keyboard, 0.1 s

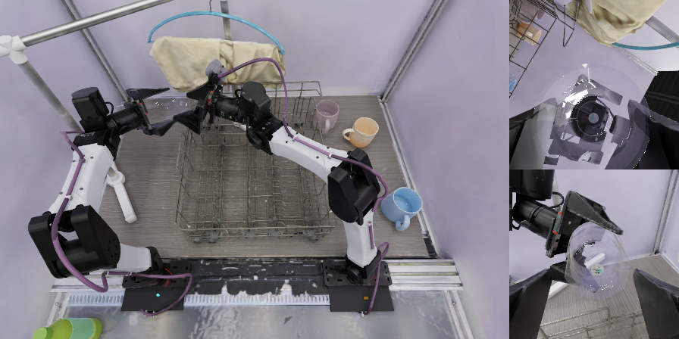R -192 505 487, -96 -19 22, 21 8 97, 89. L -244 527 509, 68 22 70, -22 -85 48, 80. Camera 856, -1 87 50, 100 1 0

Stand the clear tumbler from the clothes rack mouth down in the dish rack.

R> a6 r2 w1 L> x42
